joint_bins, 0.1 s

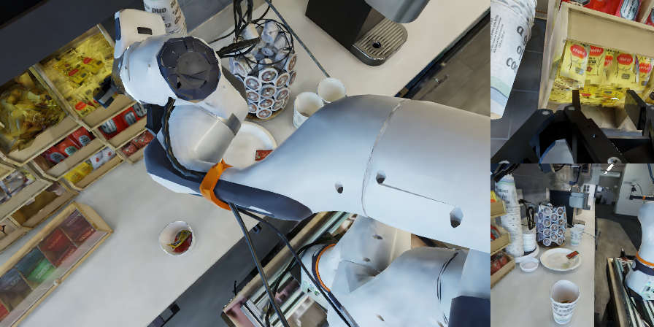R joints 24 -17 -15 -138 -12 171 6, 610 113 382, 73 15 -67, -22 98 -2, 49. Camera 176 153 882, 23 -21 -95, -68 -74 0

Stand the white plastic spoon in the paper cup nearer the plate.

130 121 126 127 129 104 118 143
